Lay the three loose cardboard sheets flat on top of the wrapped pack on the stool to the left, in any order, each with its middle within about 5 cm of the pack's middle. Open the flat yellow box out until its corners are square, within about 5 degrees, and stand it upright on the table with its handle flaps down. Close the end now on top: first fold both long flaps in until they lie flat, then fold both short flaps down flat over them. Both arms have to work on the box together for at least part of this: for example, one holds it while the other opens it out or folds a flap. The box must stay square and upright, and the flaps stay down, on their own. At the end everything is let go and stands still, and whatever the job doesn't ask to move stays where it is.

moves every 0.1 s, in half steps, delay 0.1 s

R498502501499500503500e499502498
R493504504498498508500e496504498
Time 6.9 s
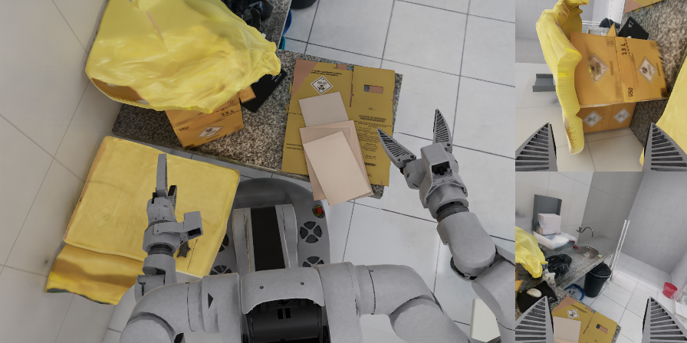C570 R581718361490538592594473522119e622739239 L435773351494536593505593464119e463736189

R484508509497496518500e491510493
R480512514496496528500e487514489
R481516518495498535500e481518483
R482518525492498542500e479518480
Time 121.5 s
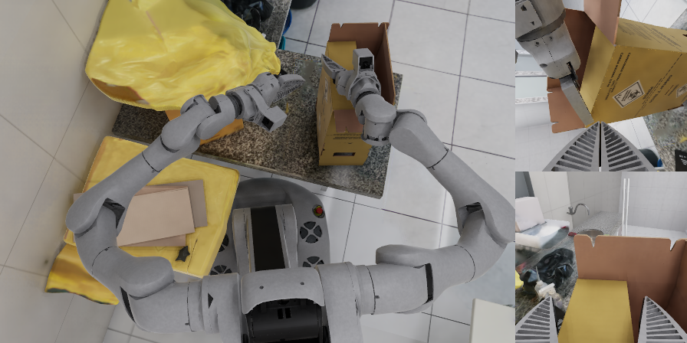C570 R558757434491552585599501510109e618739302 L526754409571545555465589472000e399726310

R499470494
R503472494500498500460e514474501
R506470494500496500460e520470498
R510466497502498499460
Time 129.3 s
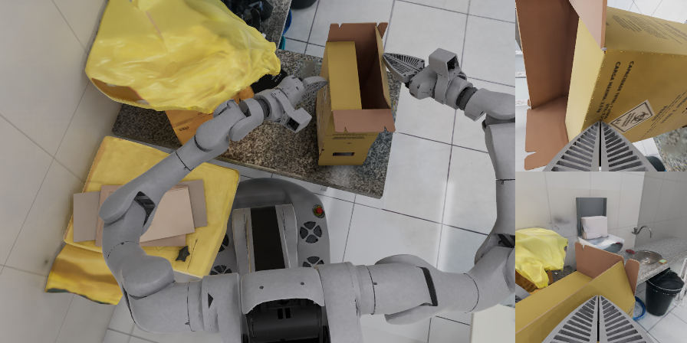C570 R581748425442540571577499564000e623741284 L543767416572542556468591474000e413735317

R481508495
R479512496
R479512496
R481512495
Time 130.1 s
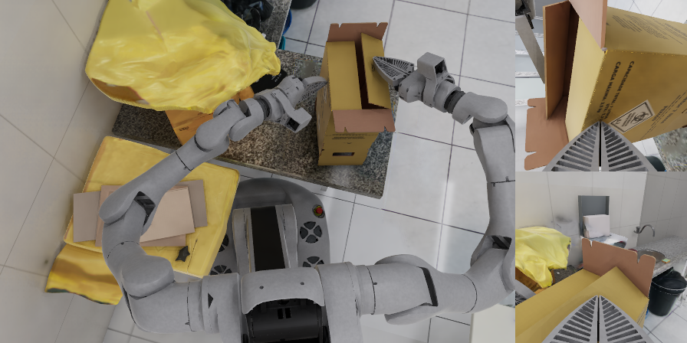C570 R576752425441540570577500564000e622743283 L543767416572542556468591474000e413735317

R489508497
R489510497
R492508498
R492508498
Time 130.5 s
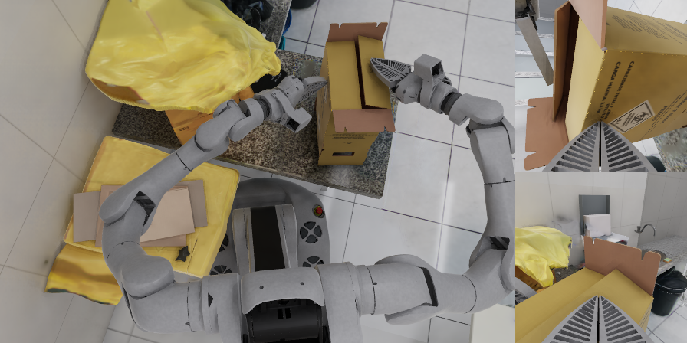C570 R575753425441540570577500564000e621744283 L543767416572542556468591474000e413735317

R492508498
R494506497
R495506499
R495508499
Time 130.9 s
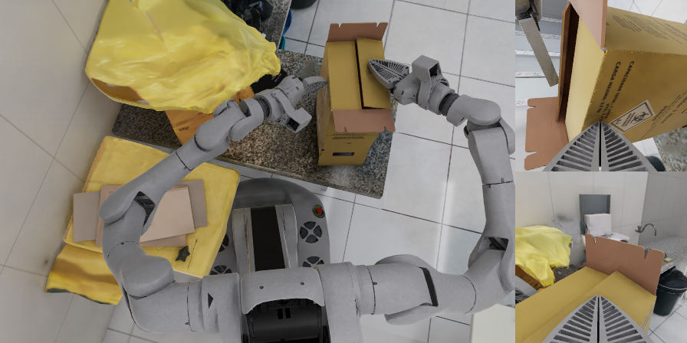C570 R574754424441540570577500564000e621745283 L543767416572542556468591474000e413735317

R495508499
R495508499
R495508499
R495508499
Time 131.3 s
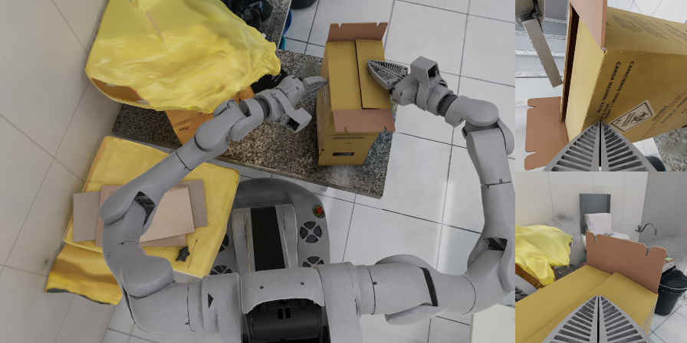C570 R573756425441540570577500564000e621745282 L543767416572542556468591474000e413735317

R495508499
R496508498
R496506498
R496504498
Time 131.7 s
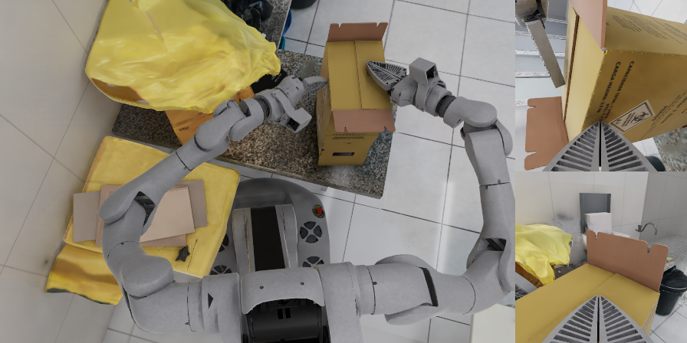C570 R573757425441540570577500564000e620746282 L543767416572542556468591474000e413735317

R496502498
R496502498
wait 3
R499492503 L496500489
R499484505499504498500 L491500480
R498478508499506498500 L485502474
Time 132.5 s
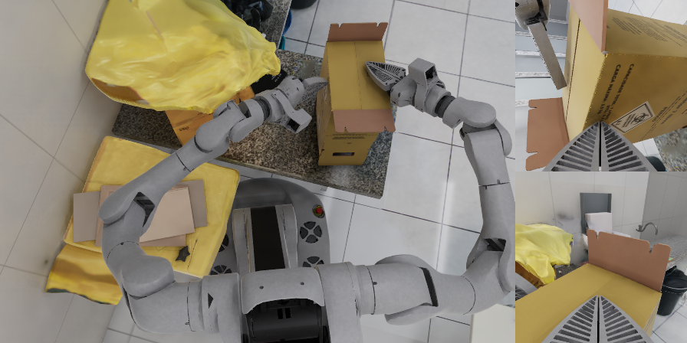C570 R573756425442541571577500563000e620745283 L543767414572542555468591474000e412736316

R494474506497504499500 L484504472
R497472506497504499500 L484504472
R498472508497506499500 L484504472
R498480504 L488504484
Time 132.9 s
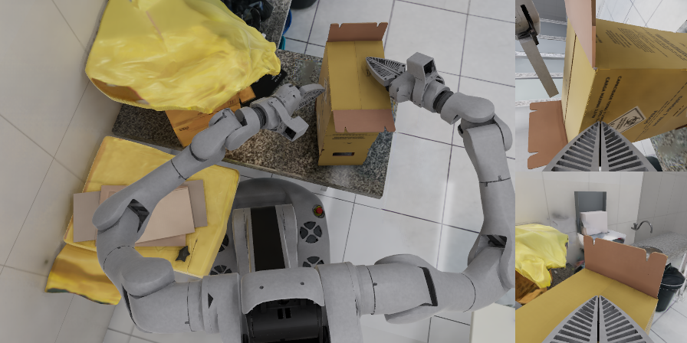C570 R572753426445543572580500560000e621744285 L541767409572542556468591474000e409737313

R499480505 L493504483501500497500
R500476507500502500500 L493502476
R499476510497504499500 L492504470501498497500
R498476508497504499500 L492502470502498496500e487520470
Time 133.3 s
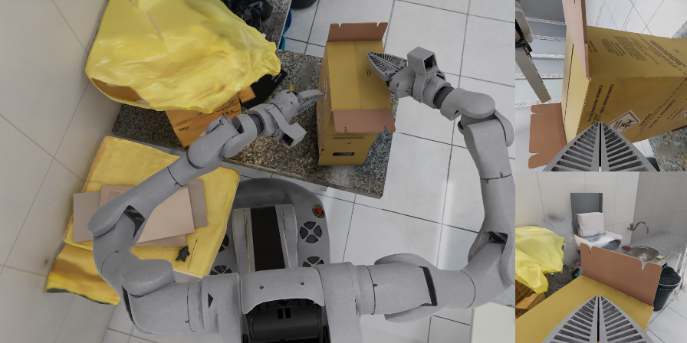C570 R572749428447543573581500559000e621743287 L540767404572540556469592474000e406739309

R498474508497504499500 L494504471
R498476508497504499500 L495508468501500497500
R499484505 L496504481
R498482504499502498500 L496502481501500497500
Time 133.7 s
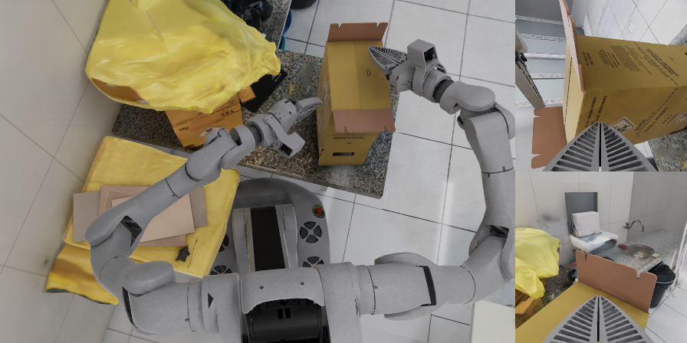C570 R573745430449544574583500556000e621741291 L539768399573538557471592475000e404741305

R497482506 L496500477502500496500
R496476509497504499500 L496504470502500496500
R501476509 L496504470502500496500
R500474507497504499500 L498504469502500496500
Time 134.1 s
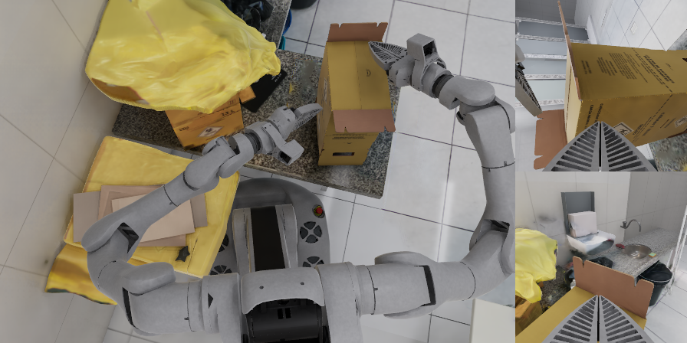C570 R572742431452546575584500554000e621739294 L539768394574535557473594477000e402743301

R498476508 L496504470502500496500e492518467
R499482505499502498500 L498504480e496514477
R501484509499504498500 L502508476501500497500
R497486511 L500504472502500496500
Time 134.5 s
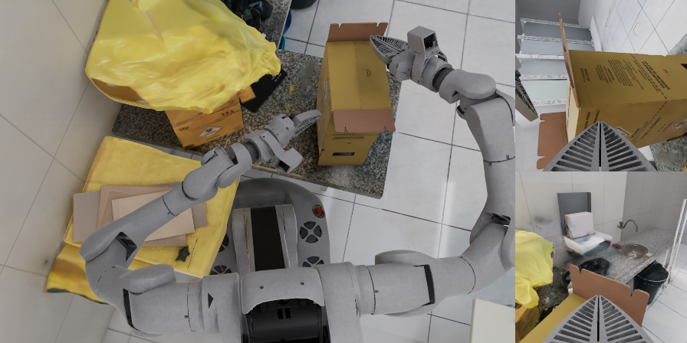C570 R573739433454547575585500552000e621736298 L539768390575533558475594479000e401745296

R496480514498502501500 L500506468502500496500
R500480516e507474519 L498506469502500496500
R500478516497504499500e507472519 L499506466502500496500
R504474519 L497506467502500496500
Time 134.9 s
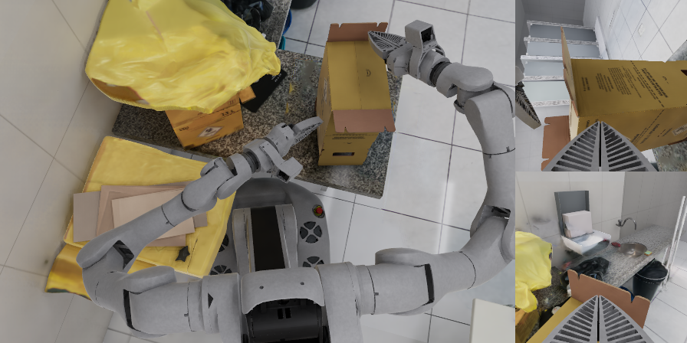C570 R571737436456549575586500551000e621734301 L539768384575529559477596481000e400746292

R502480511 L498506478
R500490512 L499506479501500497500
R496500516 L503504473
R496494521 L504506467502500496500
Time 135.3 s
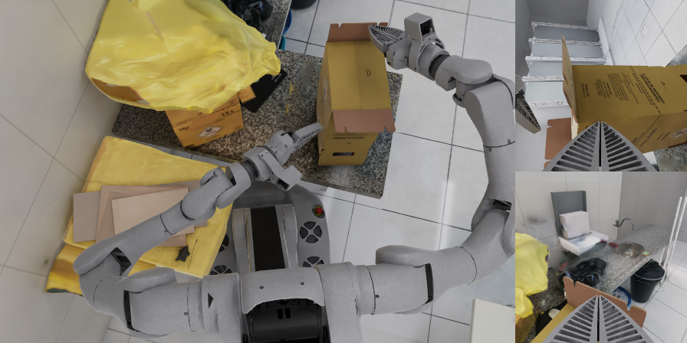C570 R571736439456550575586500550000e620732304 L539769379576527559479596483000e398747288

R498490524 L502504468
R496490525 L501506467502500496500
R495490524501502502500e497486515 L502504468502500496500e498512469
R495490524e499486514 L511504471501500495500
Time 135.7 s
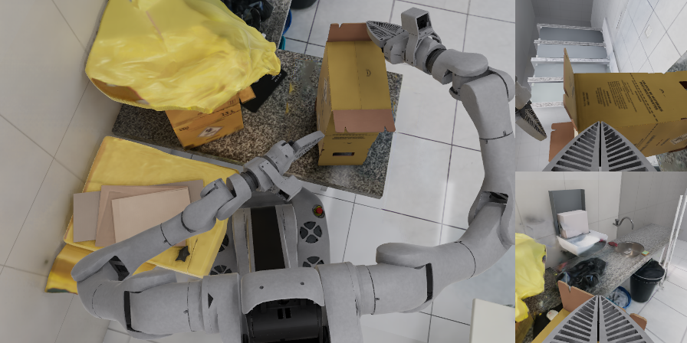C570 R570736443457550575587500550000e619731308 L539769374576524560482597485000e398749285

R498490524 L521500473
R498490524 L525498476502502496500
R497490523 L524496481
R496492521 L520498483502500496500
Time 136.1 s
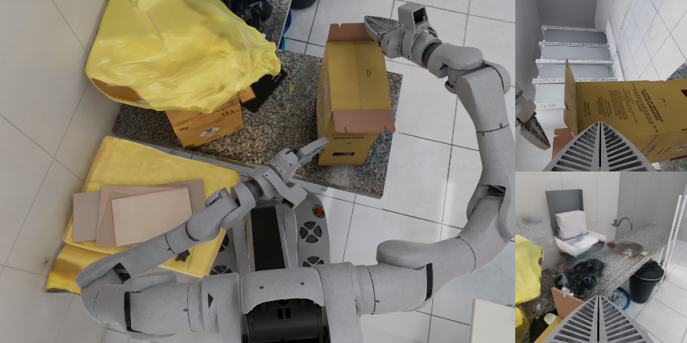C570 R569736447457550575587500549000e618730311 L543769369577521560484598487000e400752282

R495494519 L519500484
R496494516 L515500486500500496500
R496494514 L514500492
R496494514 L513502495
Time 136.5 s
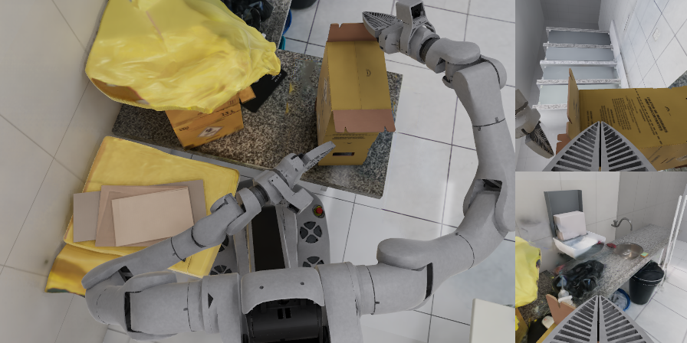C570 R568736451457549576587500549000e616729313 L547768367578518560486598488000e403755281

R496494514 L513502495502500499500
R497494511 L513502495
R497494511 L511502496
R499498510 L510500497
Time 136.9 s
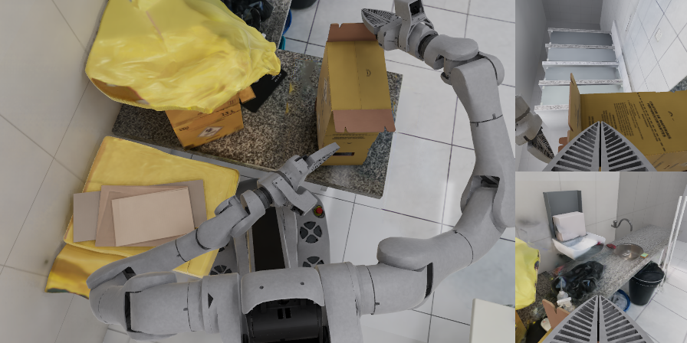C570 R568736453457549576587500549000e615729315 L550768366578517560487598489000e405757281

R498496508 L509502495499498498500e513514490
R498496508 L509502495e512512488
R497496506 L507504496
R499496505 L506504499
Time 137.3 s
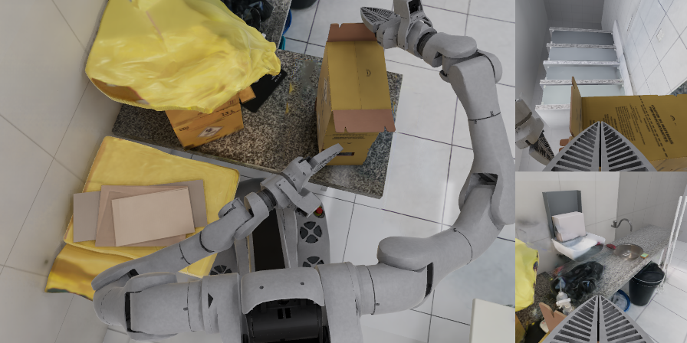C570 R567736454457549576587500549000e614729316 L551767365578517561488599489000e407758280

R499498505 L506504499502500499500
R500498507 L506504499
R500498507e504490502 L507504496
R499496505e504490502 L507502496
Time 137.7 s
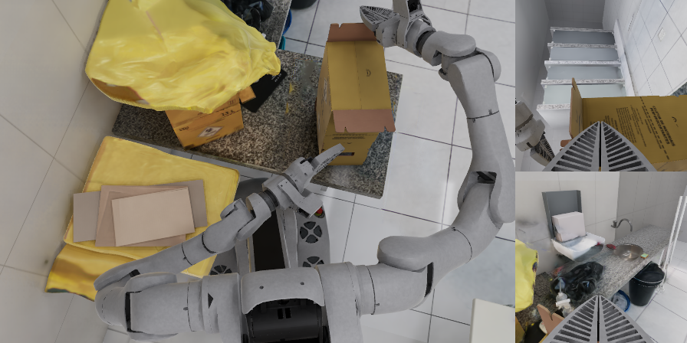C570 R567737455457549575587500550000e614729317 L553767364578516561488599490000e408759280

R503490505 L507502496
R501494506 L505502497
R500498507 L505502497
R499496505 L506502499
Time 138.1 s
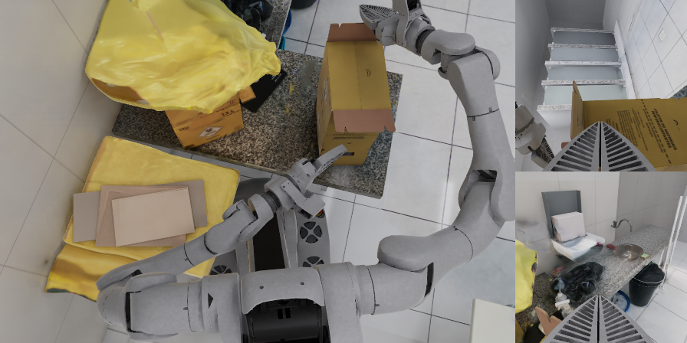C570 R567737456457549576587500549000e614728317 L554767364578516561488599490000e409760280

R499496505 L506504499
R499498503 L503504498
hold
hold
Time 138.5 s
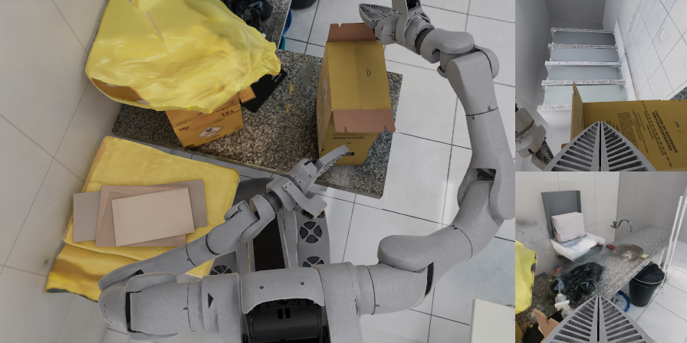C570 R567737457457549576587500549000e614728318 L555767363578516561488599490000e410761280

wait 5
L508502509
L516500519
R499500498 L520498523
R499502498 L524496521
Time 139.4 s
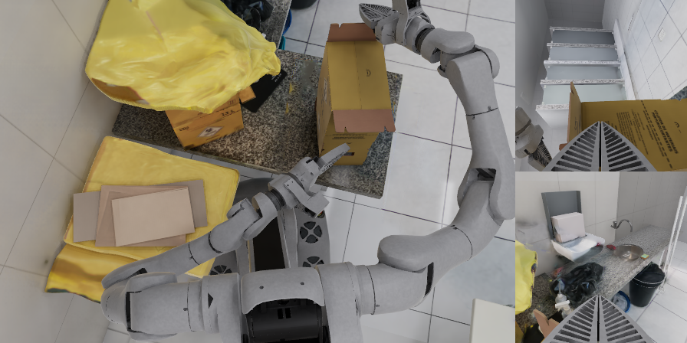C570 R567737457457549576587500549000e614728318 L557768366577516561488599489000e412762282

R501502497 L526496520
R498502497 L523496519
R498502497 L523496519
R498504497 L523498519
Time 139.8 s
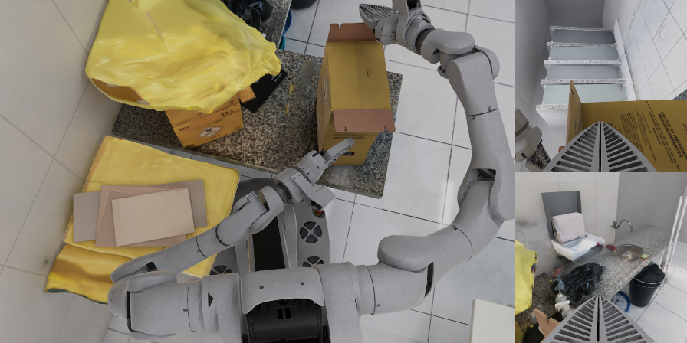C570 R567737457457549576587501549000e614728318 L561768370577516561488599490000e417763286

R500504496 L524498521
L524498521
L526496520
R499502498 L525496518
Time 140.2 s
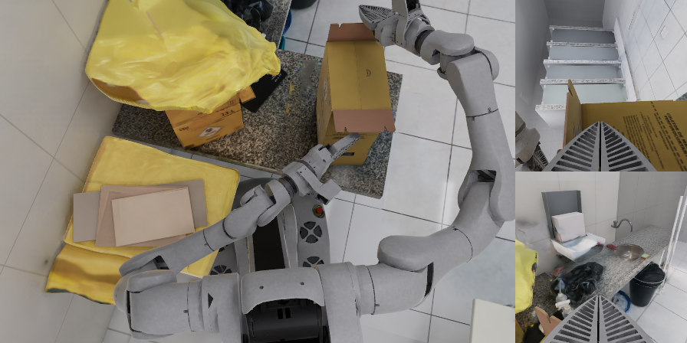C570 R567737456457549576587501549000e614729317 L565768375577516561488599490000e421764289

R498502497 L516486507e515506503
R500504496 L505474497e507504496
R500504496 L502470492
R500506496 L501468495
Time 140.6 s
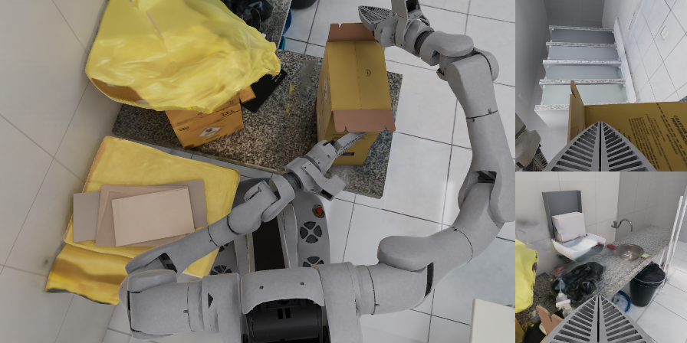C570 R567738456457549576587501549000e614729317 L567765375578517561488599489000e423764290

R500506496 L501466502
R500506496 L500466504
R500504496 L500464504
R498504497 L500464507
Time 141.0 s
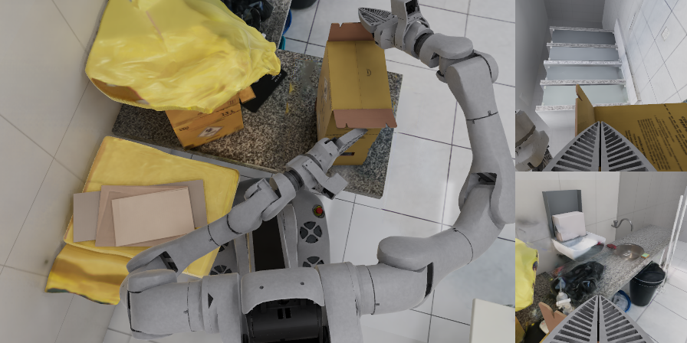C570 R567739455457549576587501549000e615729316 L567760375578517561487599489000e424764292

R498504497 L501466509
R500504496 L500468512
R500506496 L499466514
R500506496 L500470512
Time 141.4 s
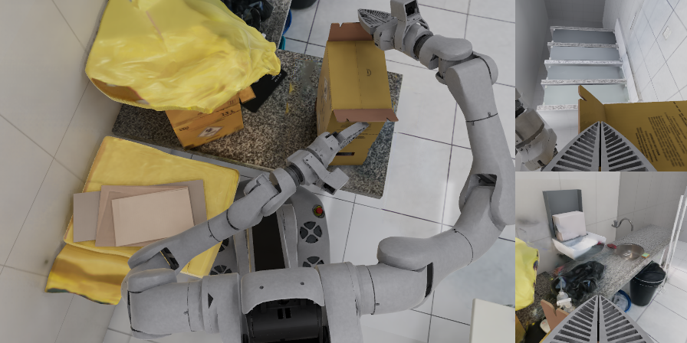C570 R566739454457549576587501549000e615730315 L567755378578517561487599489000e425763294

R500504496 L501472513498500501500
R500504496 L501472518496500505500
R498504497 L501470518496502505500
R499504487 L502472520496502505500
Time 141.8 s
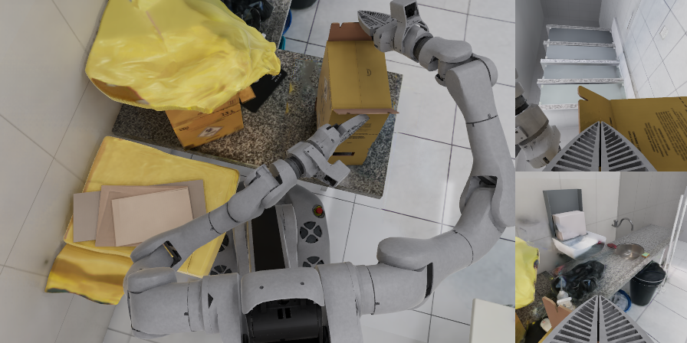C570 R566740454457549576587501549000e616730314 L567751381577521560484598486000e427761299

R500504477 L502474522496500505500e518488527
R500508477 L502478520496500505500e518492522
R500514477 L502482520496502505500
R501516474 L503484524495502508500
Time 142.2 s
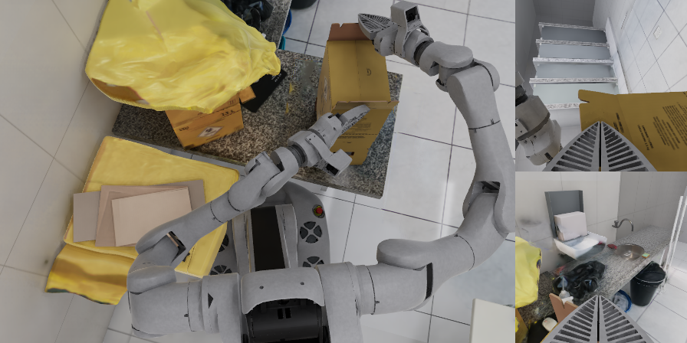C570 R566739450457548576587501549000e617731311 L567748384576526559480597483000e429758304

R500516477 L503486524497500506500
R500520477 L503486524496500505500
R501520474 L500490528494500506500
R500518477 L499490526497500506500
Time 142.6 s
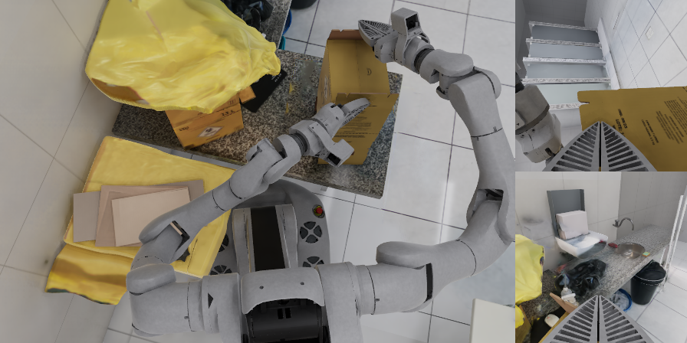C570 R566741445457548576587501549000e619732307 L567747389575532558475595479000e432755309

R499522479 L501492525497500506500
R499522479 L500496528494500506500
R499522479 L501496525494502506500
R499524479 L501498525495502508500
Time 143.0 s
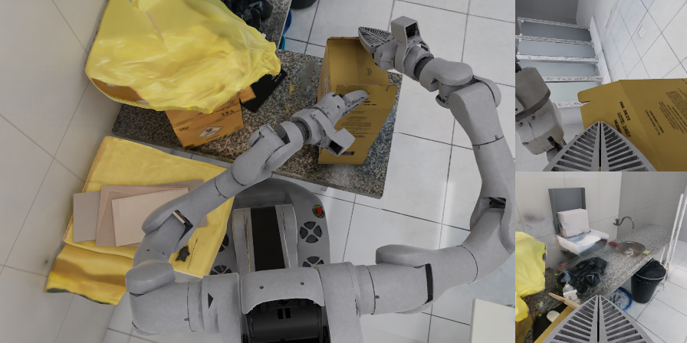C570 R566744442457549576587500549000e621733303 L566747394573538557471592475000e434751314

R499526479e499518482 L502502527495500508500
R499524482e496518486 L502500522496500505500
R498528480 L501504521496502505500
R499524482 L501508521497502506500
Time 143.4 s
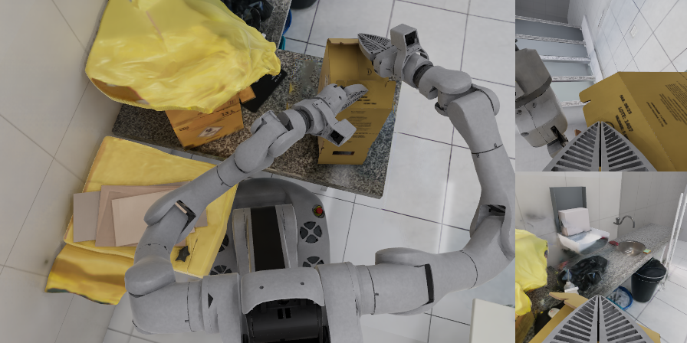C570 R566746438457548576587501549000e621735299 L566749399571543555467590472000e436747318

R501522486 L501506521497500506500
R501518490 L502506515
R502518492 L503508512498502504500e497476518
R502516492 L503510512498502504500e495474519
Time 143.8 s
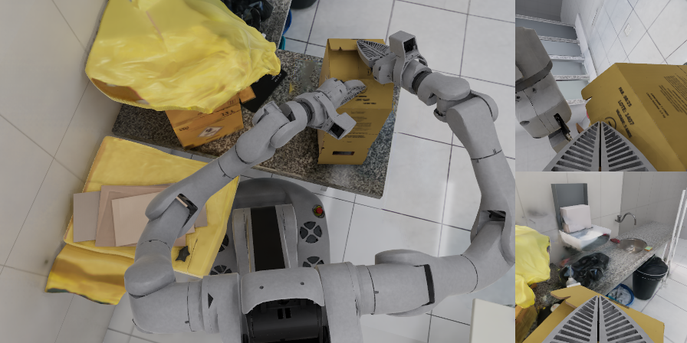C570 R566749436456549576587501549000e622737296 L567752401570547554463588470000e436744321

R500514493 L497506518498498504500
R501512495 L498508513
R502512496 L501508506497500502500
R502512499 L501508506
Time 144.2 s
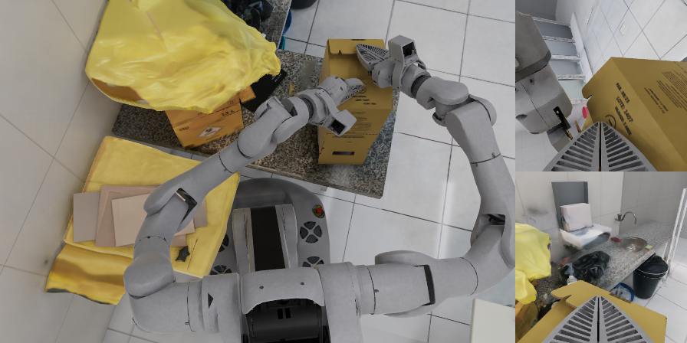C570 R566751435456549576587501549000e622738295 L566754404568550554462587468000e436741323

R502510499 L503506505e494482510
R501508497 L502506503498502501500e493480511
R501508497 L494504510
R502506499 L498502508
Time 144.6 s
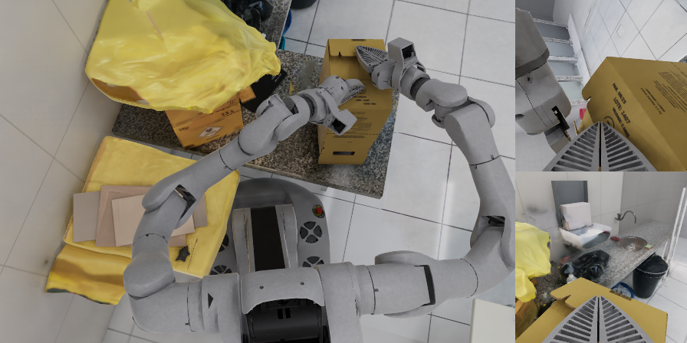C570 R566753434457549576587501549000e622738294 L566755405568551553461586467000e436739325

R502506499 L500502504499500503500
R500506500 L501504502
R500506500 L501502502
R500506500 L501504502
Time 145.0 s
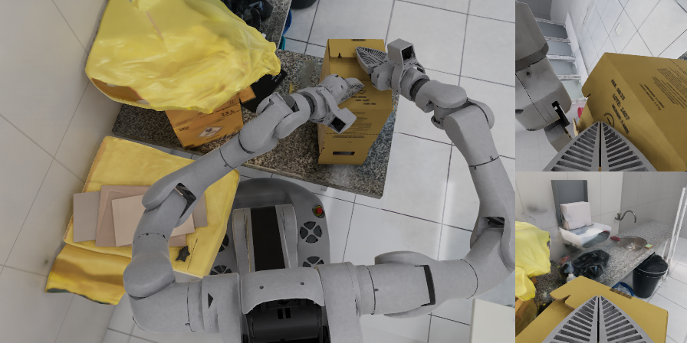C570 R566753434457549576587501549000e622739293 L566756406567552553460585467000e436738325

R500508500 L501506502498502501500e493484509
R499510498 L501506502e494482510
R499510498 L496502509
R499510498 L499504505498500501500
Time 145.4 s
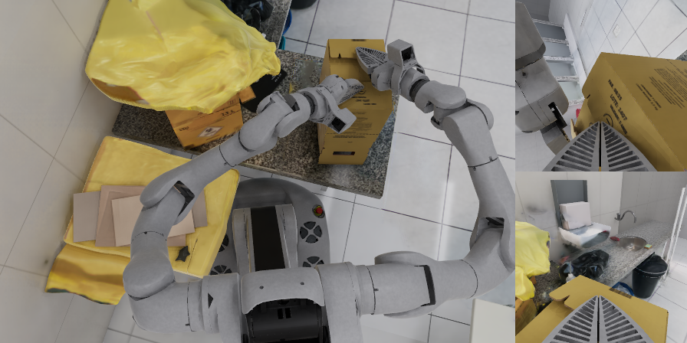C570 R566754434457549576587501549000e622739293 L566758406567553552459585467000e436736326

R499508498 L499506503
R499510498 L501504502
R499508498
R499506498 Le499490505
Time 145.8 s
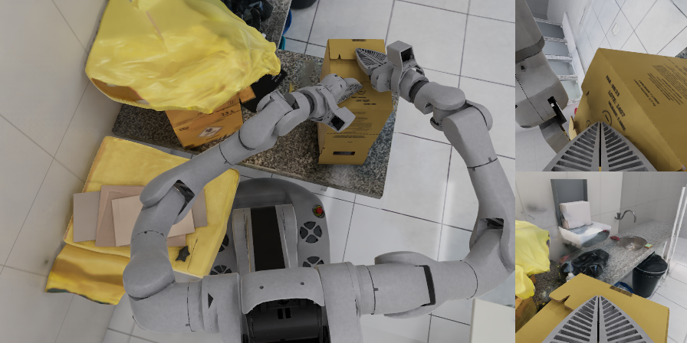C570 R566755434457549576587501549000e621739293 L566759407567554552459584466000e435736327

R499504498 L503498498e499490505
L499494503
L500496500
hold
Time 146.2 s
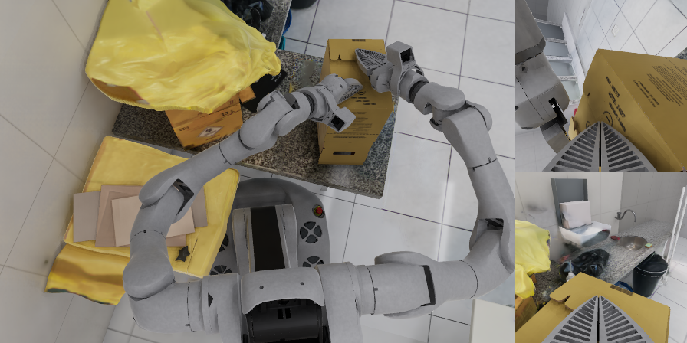C570 R566755434457549576587501549000e621739292 L566759407567554551458584466000e435735327

hold
hold
hold
hold
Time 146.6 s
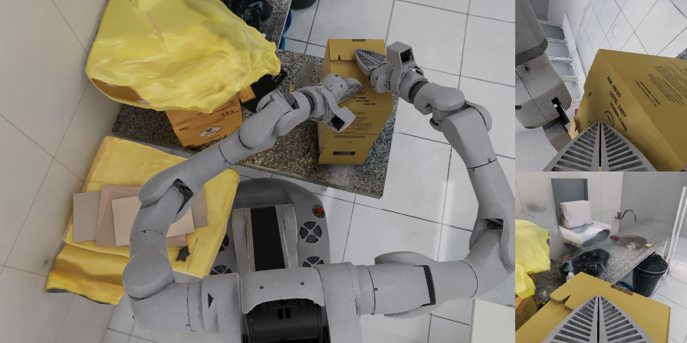C570 R566756434457549576587500549000e621740292 L566759407567554551459584466000e435735327

hold
R500504500
R500506500 L500502500
R500508500
R500506500
R500504500
hold
